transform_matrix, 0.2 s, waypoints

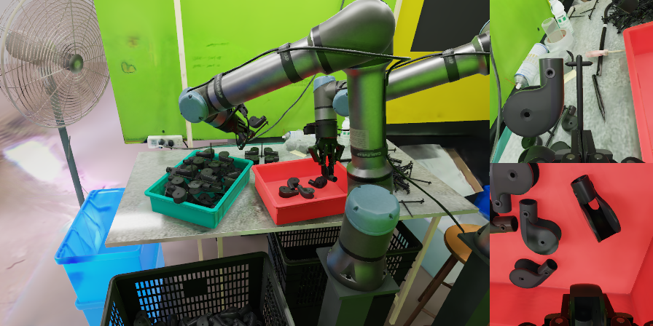R 332 191 112, -44 0 -90, 18 -98 -9, 26. L 492 439 197, 41 -71 -57, -90 -23 -36, 5. Camera -499 608 644, 86 -13 -50, -14 -99 1
right matrix: 0.880 0.184 -0.438 0.332 0.203 -0.979 -0.003 0.191 -0.429 -0.086 -0.899 0.112; gripper: 0.026
left matrix: -0.126 -0.902 0.412 0.492 -0.669 -0.230 -0.707 0.439 0.733 -0.364 -0.575 0.197; gripper: 0.005

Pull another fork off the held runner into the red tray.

right matrix: 0.880 0.185 -0.438 0.326 0.207 -0.978 0.003 0.188 -0.428 -0.093 -0.899 0.066; gripper: 0.000
left matrix: -0.563 -0.717 0.410 0.491 -0.693 0.140 -0.707 0.439 0.450 -0.683 -0.576 0.196; gripper: 0.000
